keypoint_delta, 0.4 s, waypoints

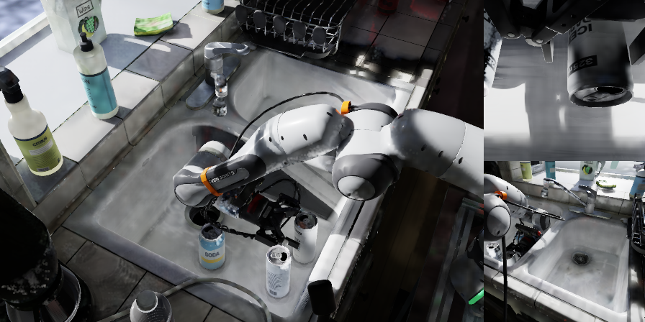R 154 974 620, 88 8 -47, 48 -1 88, 78. Camera 847, 0 75 66, 100 0 0

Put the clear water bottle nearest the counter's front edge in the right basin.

R496491503501501504497501496
